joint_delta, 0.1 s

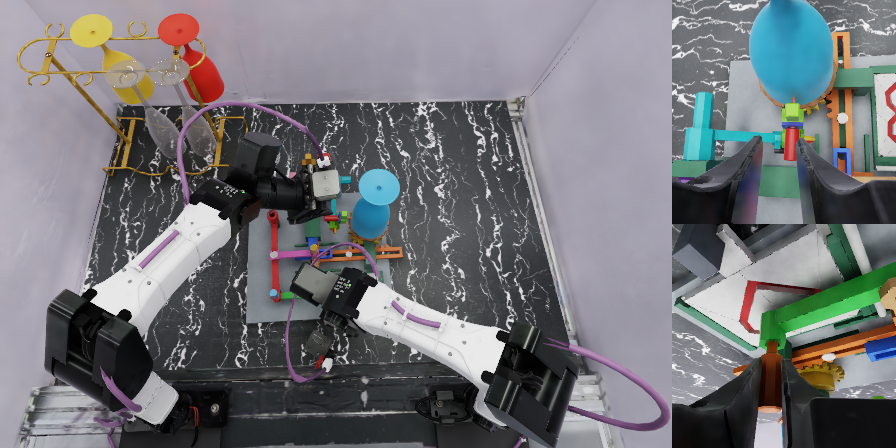R joints 58 102 72 -59 8 -91, 219 -61 77, 13 -7 -99, 51 86 1, 15. L joints -28 106 84 -22 45 43, 374 -5 182, 13 -86 -49, -99 -7 -13, 26. Camera 73 -3 839, 37 -2 -93, -2 -100 1

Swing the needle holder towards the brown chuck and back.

R500500500500500500485 L506495496486509503501
